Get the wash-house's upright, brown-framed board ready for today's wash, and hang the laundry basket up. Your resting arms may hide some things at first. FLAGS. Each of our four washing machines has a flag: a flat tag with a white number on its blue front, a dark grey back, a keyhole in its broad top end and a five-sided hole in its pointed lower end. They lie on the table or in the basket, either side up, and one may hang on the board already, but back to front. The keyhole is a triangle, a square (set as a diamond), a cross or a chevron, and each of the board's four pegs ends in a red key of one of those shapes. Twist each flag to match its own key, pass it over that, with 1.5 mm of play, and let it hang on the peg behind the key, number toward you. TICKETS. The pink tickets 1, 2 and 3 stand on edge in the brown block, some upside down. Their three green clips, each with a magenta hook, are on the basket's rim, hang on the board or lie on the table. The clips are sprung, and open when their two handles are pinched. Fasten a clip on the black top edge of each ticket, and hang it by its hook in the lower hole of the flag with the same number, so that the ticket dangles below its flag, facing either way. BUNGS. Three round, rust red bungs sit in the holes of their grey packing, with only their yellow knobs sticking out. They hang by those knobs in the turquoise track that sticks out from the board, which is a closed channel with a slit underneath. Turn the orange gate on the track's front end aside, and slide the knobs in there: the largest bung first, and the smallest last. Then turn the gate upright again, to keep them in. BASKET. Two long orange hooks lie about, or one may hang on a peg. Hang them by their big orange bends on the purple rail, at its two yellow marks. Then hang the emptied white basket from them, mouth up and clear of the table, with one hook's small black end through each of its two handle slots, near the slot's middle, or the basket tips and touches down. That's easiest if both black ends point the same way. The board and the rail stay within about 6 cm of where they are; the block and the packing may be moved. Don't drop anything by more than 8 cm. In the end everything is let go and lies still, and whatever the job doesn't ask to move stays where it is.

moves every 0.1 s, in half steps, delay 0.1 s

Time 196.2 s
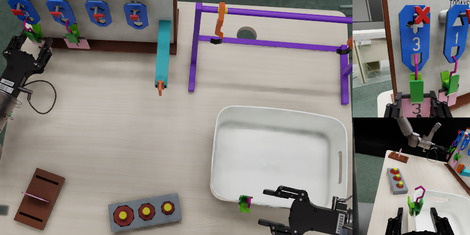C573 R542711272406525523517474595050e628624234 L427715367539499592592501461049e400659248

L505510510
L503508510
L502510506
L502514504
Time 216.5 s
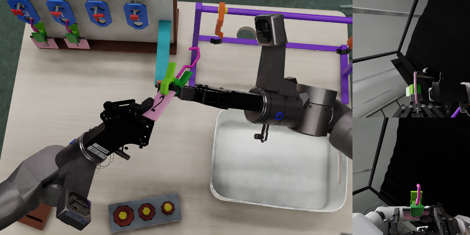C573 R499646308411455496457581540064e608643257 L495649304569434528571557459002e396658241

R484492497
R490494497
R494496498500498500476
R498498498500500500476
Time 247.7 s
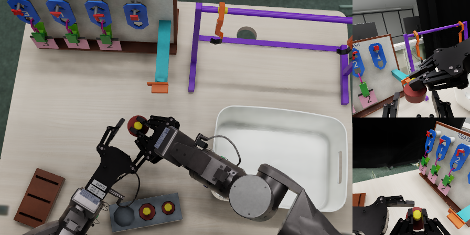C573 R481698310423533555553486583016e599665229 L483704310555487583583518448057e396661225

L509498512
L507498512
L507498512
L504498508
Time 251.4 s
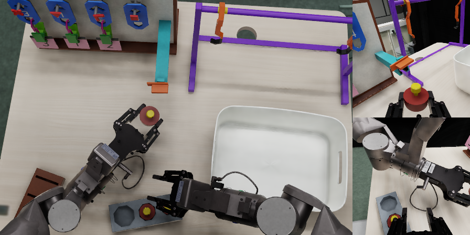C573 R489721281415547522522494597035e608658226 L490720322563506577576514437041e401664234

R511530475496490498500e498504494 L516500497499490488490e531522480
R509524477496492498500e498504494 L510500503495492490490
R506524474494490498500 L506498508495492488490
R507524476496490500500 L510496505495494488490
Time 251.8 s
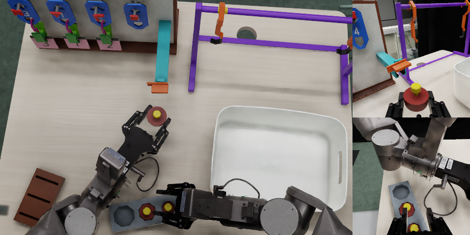C573 R491727275414550513514498599035e608659226 L494719322558501582582506442041e407668232

R505520484498492500500 L506500506496494492490
R503512490 L502500504
L502500508
L501502514
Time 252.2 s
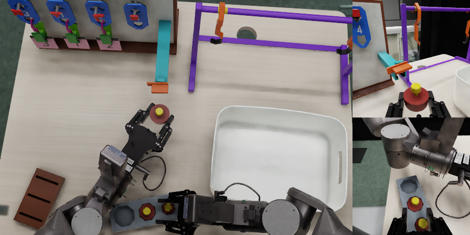C573 R492730272414550508509500600035e608659226 L495719323555500583583500445041e409669231

L501500518
L501500516
L501500516
L503500514
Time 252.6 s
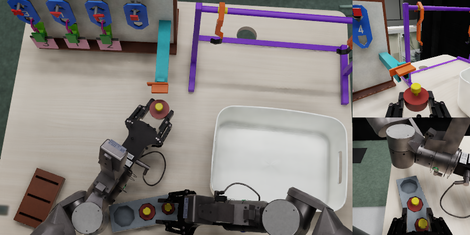C573 R492730272414550508509500600035e608659226 L495719326555500584584500445041e409669233

L501500512
L502500506
hold
hold
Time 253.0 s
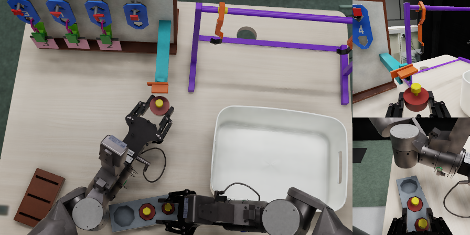C573 R492730272414550508509500600035e608659226 L495719328555500584584500445041e410670234

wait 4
L501502514
L502502526
L500500532
L500500526
L499500520
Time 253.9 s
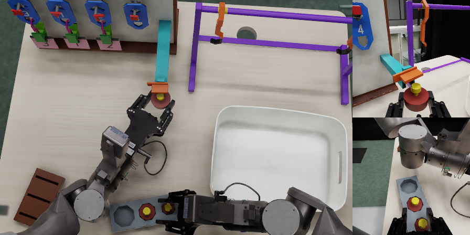C573 R492730272414550508509500600035e608659226 L495719332555500583583500445041e412670236

L499500516
L501500514
L501500512
L501500512
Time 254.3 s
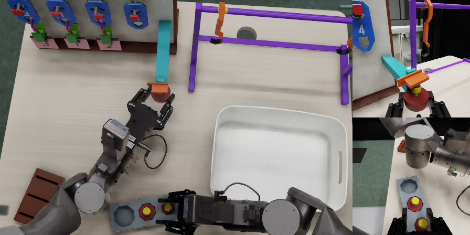C573 R492730272414550508509500600035e608659226 L496719335555500584584500445041e413670238

L499500514
L501500514
L500498508
hold
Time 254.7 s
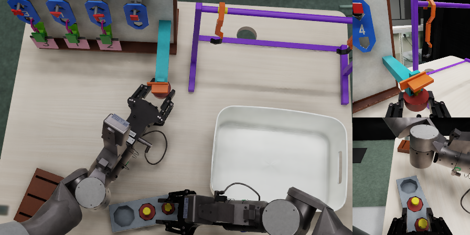C573 R492730272414550508509500600035e608659226 L496720338555500584584501445041e414671239

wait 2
L500500508
L501500514
L499500516
L499500514
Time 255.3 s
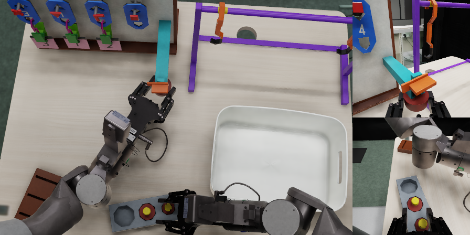C573 R492730272414550508509500600035e608659226 L496720340555500584584500445041e414671240

L501500514
L501500512
L500500506500500500514
L500500502500500500513
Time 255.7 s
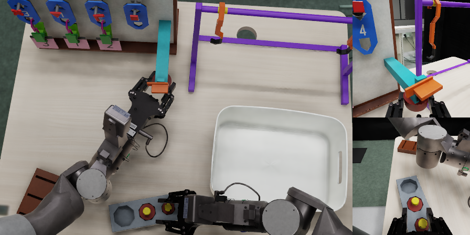C573 R492730272414550508509500600035e608659226 L496720342555500584584500445042e415671241

L500500500500500500510
hold
hold
hold
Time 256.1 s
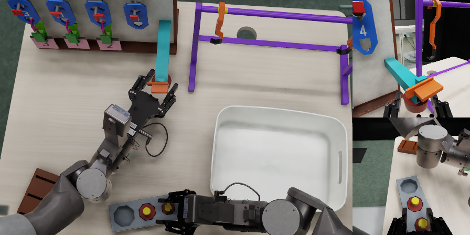C573 R492730272414550508509500600035e607659226 L496719342555500584584500445053e415671241

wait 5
R486508501 L491502486
R474514500 L483502475
R476512499 L485502477
R482510501 L489500481
R486510503 L491500480
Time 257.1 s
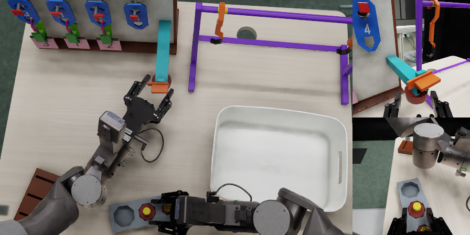C573 R488732272414550508509500600035e605661227 L493720339555500584584500445053e413670239

R486508503 L489502483
R488508503 L491502484
R490506503 L493500486
R494506502 L495500490
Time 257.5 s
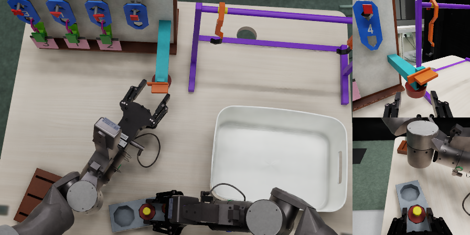C573 R485734272414550508509500600035e602663228 L491720336555500584584500445053e411669237

R494506502 L498500494
R490506503
R492504502
R498502502500500502473
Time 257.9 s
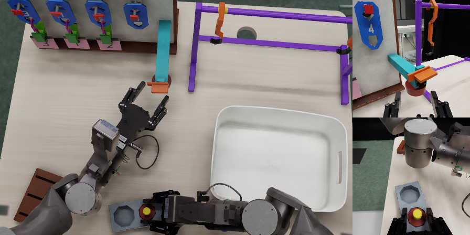C573 R484735272414550508509500600035e601664228 L491720335555500584584500445053e410669237

R502502500500502500473
R500502500500502500483
R500500498500500500493
R502502500500500500493
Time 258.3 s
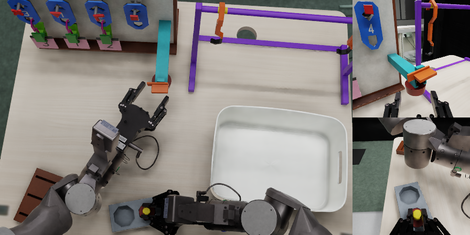C573 R484735272413549508509500600015e601664228 L491720335555500584584500445053e410669237

R500500500500500500493
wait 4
R500488500
R500474500
R500466502
R502466502
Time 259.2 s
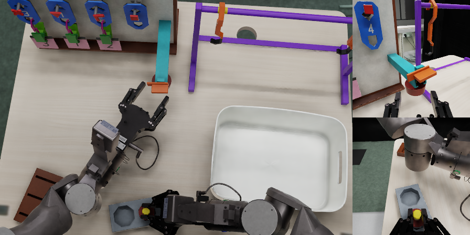C573 R483732272414550508509500600015e602663228 L491720335555500584584500445053e410669237

R500452506506502504490 L501500488500504500500
R499438510512504507490 L501502478500510500500
R499434512514504507490 L500504472500512502500
R503436514512502507490 L496502474500512502500
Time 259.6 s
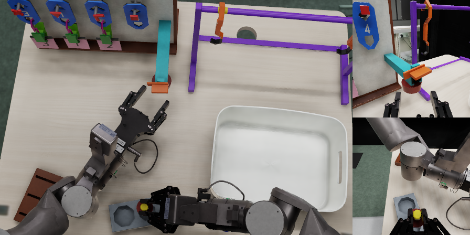C573 R483722274412546513511495599015e605661227 L491720332559500581581501441053e408668236

R507438522508504506490 L500502472500512502500
R512440529504504506490 L498502474500510502500
R516442537500504504490 L498502472498510500500
R521448543 L496502472498510500500
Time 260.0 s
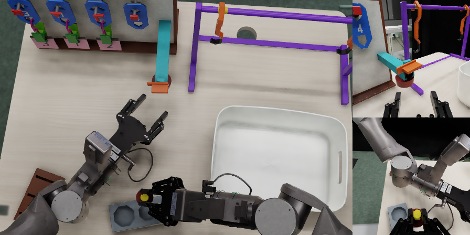C573 R485709278411542517514491599015e609657226 L491720326565500576576502435053e405666236

R523456549496502500490 L496502472498510502500
R525462553494502498490 L498502472498510502500
R526470561494502496490 L496502472498510502500
R524476565492500496490e493502522 L496502472498508500500
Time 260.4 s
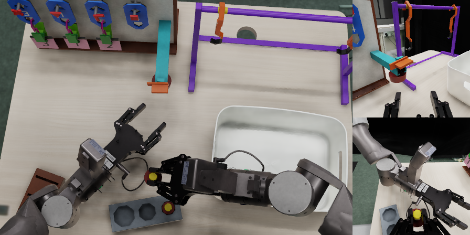C573 R489701287411544516515496599015e611655230 L490720321570502571571502430053e401664235

R524486569492500496490e488506527 L494502474498508500500
R520490571492502498490 L496502472498508500500
R518502569492500496490 L494500474498508502500
R516510569492500496490 L496502472498508502500
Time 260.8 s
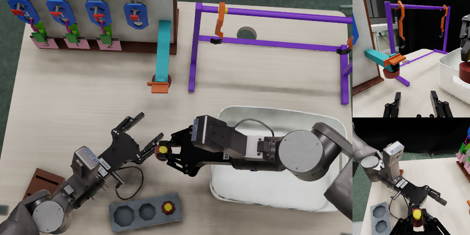C573 R494700299412547512515503599015e609655236 L490720315574503567567501426053e398662234

R508522568494500496490 L494502474498508500500e489492485
R502530562 L494502472496508500500e489492485
R498518534 L493500488
R493526514 L495500490498502500500
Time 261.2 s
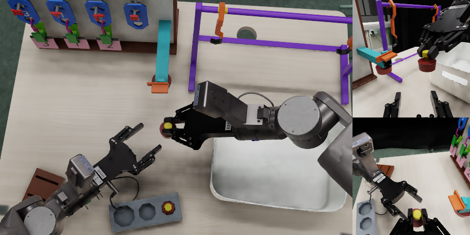C573 R495704311413549510515506599015e604657243 L489721310578504563563500422053e396660232

R486534507 L495498486498504500500
R486538505 L495500484
R492520502 L497500490
R494514494500498502490 L500502492498502498500
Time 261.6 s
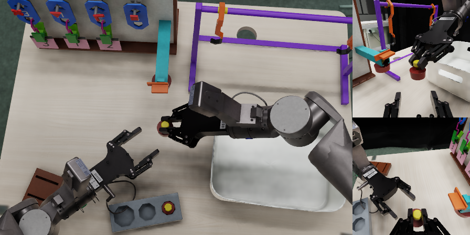C573 R494710313413549510515506599015e601659245 L488720307579505561561499421053e394658231

R491514488 L498500492
R491518484 L498502492
R491512488500502502490 L498502494500502500500
R493510490 L500500494
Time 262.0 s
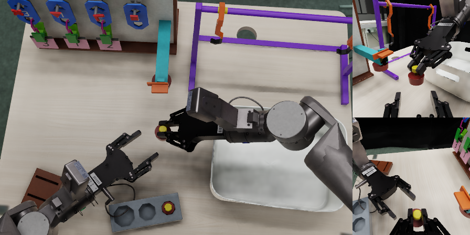C573 R492713311413548510514506599015e600660244 L488720306580505560561498420053e394658231

R493510490 L498502496
R491510490 L498500496498502500500
R493510490 L498500494
R496506494
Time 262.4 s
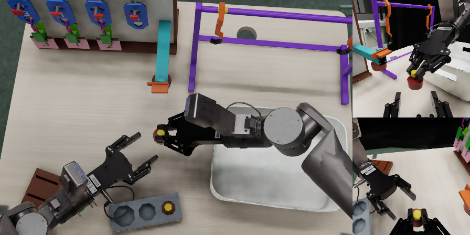C573 R491715309413548510515506599015e599661243 L487721305580505559560498420053e393658231

R498502498
hold
hold
L515502509498500500500
L527504516496500500500
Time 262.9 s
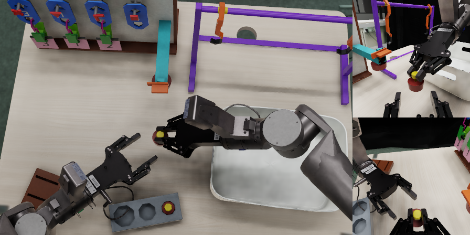C573 R491716309413548510515506599015e599661243 L487721304580506559559497420053e393657231

L531498518496500498500
L519496511
L515498509
L515500511
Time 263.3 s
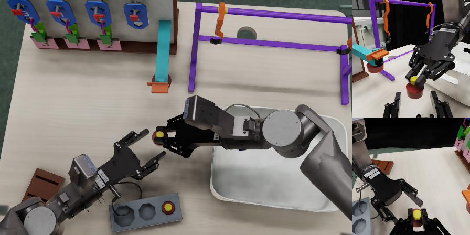C573 R491716309413548510515506599015e599661243 L492721307580507559559495420053e395659232

L515500513
L513500511
L511502511
L511502509
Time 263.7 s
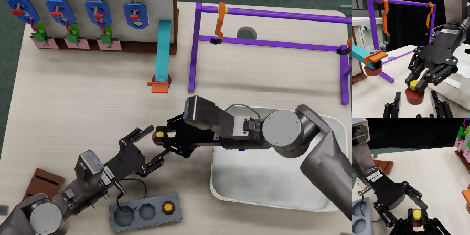C573 R491716309413548510515506599015e599661243 L494721309580507559559495420053e397660233

L513502509
L508500508
L504500506500500500468
L500500504500500500468
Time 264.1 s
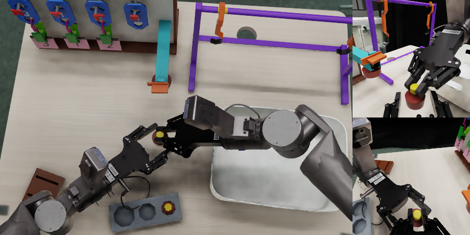C573 R491716309413548510515506599015e599661243 L496721310580507559559495420047e398661234

L500500502500500500479
L502500500500500500489
L502500502500500500489
L502500502500500500489
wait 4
R498500500500500502521
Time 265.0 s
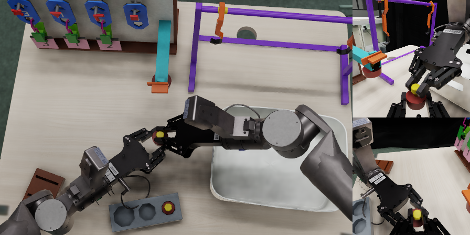C573 R491716309413548510515506599015e599661243 L496722310580507559560495420033e398661234

R498500500500500502521
R500500498500500500516
hold
hold
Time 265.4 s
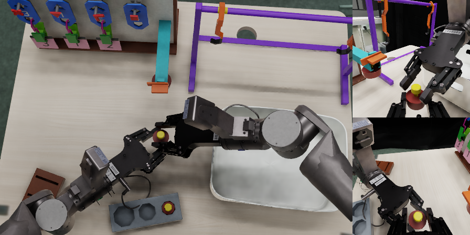C573 R490715309412547510515506599035e599661243 L496722310580507559560495420033e398662234

R502504502
R502502502
R516492499
R530482496
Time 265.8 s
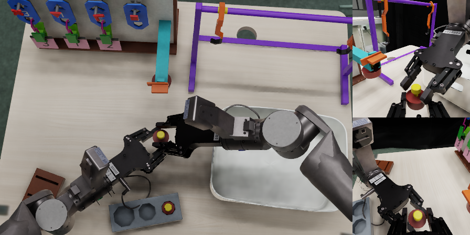C573 R491715309413547510515506599035e600661242 L496722310580507559560495420033e398662234

R540480496
R540480496
R529502474497502490500 L488502503502504500490
R517524453497506480500 L476504507504508500490
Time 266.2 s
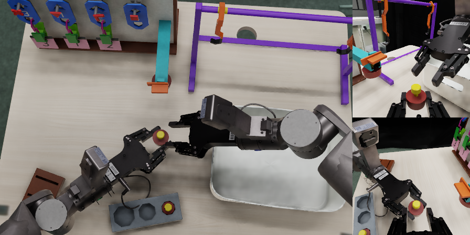C573 R498712308413549511516506599035e605658240 L496721310581507559559495419033e398661234

R506528436495506480500 L473502518506510502490
R504522432495506482500 L483496521506512502490
R502520432497508484500 L497490524504510500490
R498518430499508486500 L507486524504508500490
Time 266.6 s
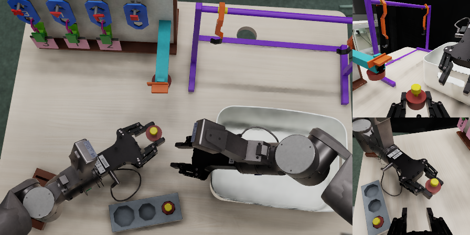C573 R501717297422561515522505597035e609656234 L493721313585505552552498415033e397660237

R494522428499508486500 L513484523504508498490
R492524430499510486500 L513484525502506498490
R494528432499510486500 L510488529504504500490
R496530436499508488500 L508492528504504500490
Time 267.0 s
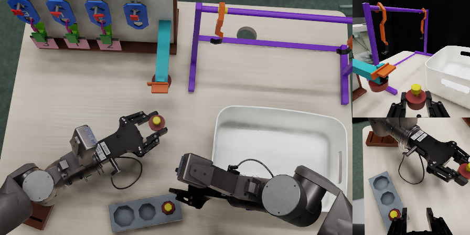C573 R500722285431569521531501595035e611656226 L495718318588503548548500412033e398660241

R497520456500504494500e494508470 L503496520
R502516464e500502470 L501504514502502498490
R506516468498502502500 L503510512502504496490
R508518467498504502500 L501514512
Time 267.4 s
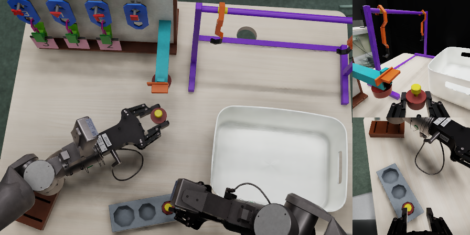C573 R501726276434571524533500594035e611657221 L496717321589501545545501411033e401661244

R509516475 L501512510
R505508484 L503508512
R504504494 L503502514
L503500516
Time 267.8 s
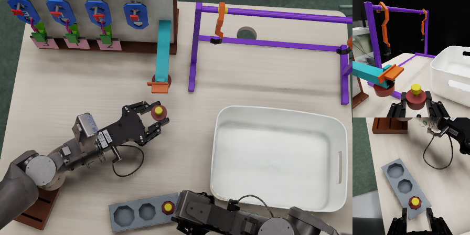C573 R502729273434571524535500594035e612656218 L496719323589500545545501411033e403663245

L501500516
L501500516
L501500516
L501500512
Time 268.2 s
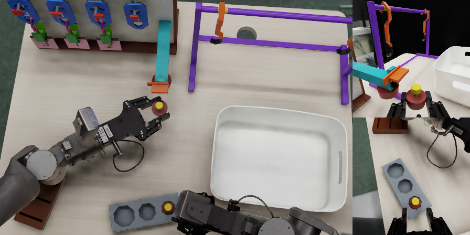C573 R502729273434571524535500594035e612656218 L496719326590500545545501410033e404663247

L500500508
L500500504
hold
hold
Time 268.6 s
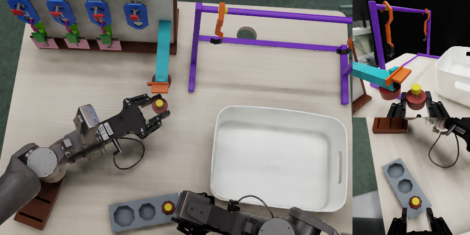C573 R502729272434571524535500594035e612656218 L496719327589500545545501411033e405663248

L501498514
L500498526498500500490
L500498530
L500498528
L501498518498500500490
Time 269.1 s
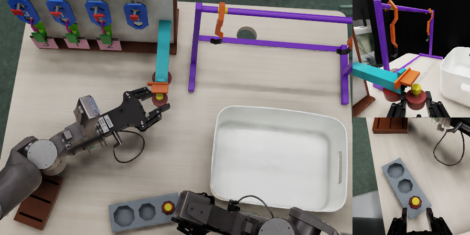C573 R502729272434571524535500594035e612656218 L496719331590501544544500410033e406664250

L499498514
L499500512
L501500516
L501500514
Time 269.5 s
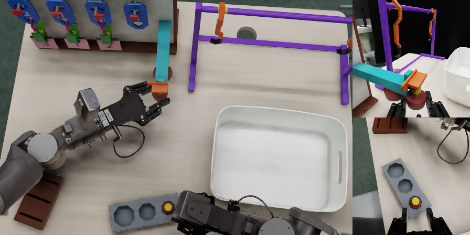C573 R502729272434571524535500594035e612656218 L496719334590501544544499410033e408664251

L501500514
L499498516
L501498512
L500496506
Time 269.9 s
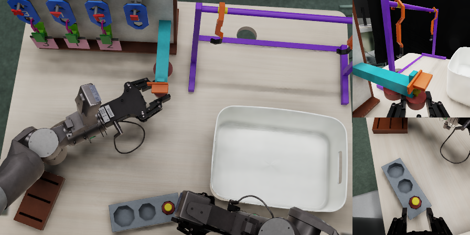C573 R502729272434571524535500594035e612656218 L496719336590502544544499410033e409664253

L500496504
L500496502
L500496502
L500496502
L500496502
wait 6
L501498520
L502498536
L500498542
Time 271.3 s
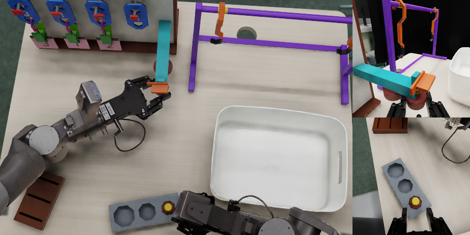C573 R502729272434571524535500594035e612656218 L497719338590501544544499410033e410664254

L500498526
L499498522
L499498524
L499498524
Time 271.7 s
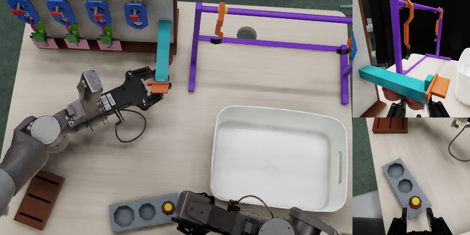C573 R502729272434571524535500594035e612656218 L497719343590501544544499410033e414665257

L499500522
L499500520
L499500518
L499500518
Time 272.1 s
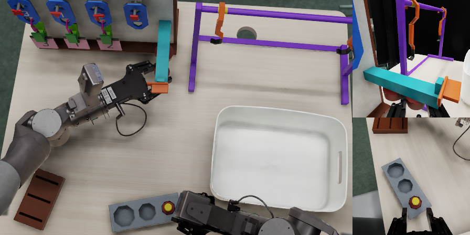C573 R502729272434571524535500594035e612656218 L497719346590501544544499410033e417665259

L499500514
L498500508500498500514
L498500504500498500513
L500502502500500500509
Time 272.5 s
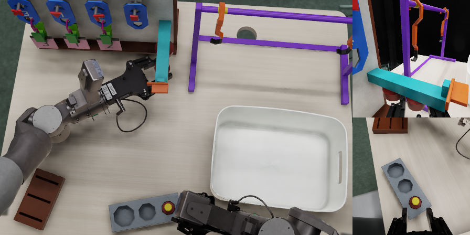C573 R502729272434571524535500594035e612656218 L497719348589501545545499411039e418665261

hold
hold
hold
hold
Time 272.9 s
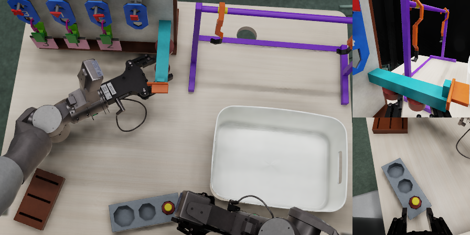C573 R502729272434571524535500594035e611656218 L497719348589500545545499411044e418665261

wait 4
R488510503502500502500 L483502491
R480520507 L471502484
R480518505 L469502484
R482510507 L475502485
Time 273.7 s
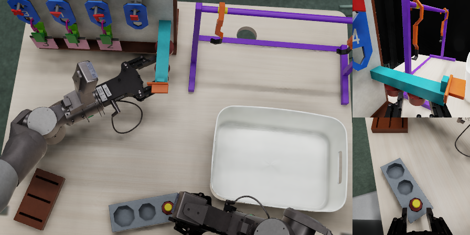C573 R500731273434571525535500594035e610657218 L494719347589501545545499411044e416664259

R484508505 L479502485
R486508505 L479502487
R488508505 L481502489
R488506507 L483502489
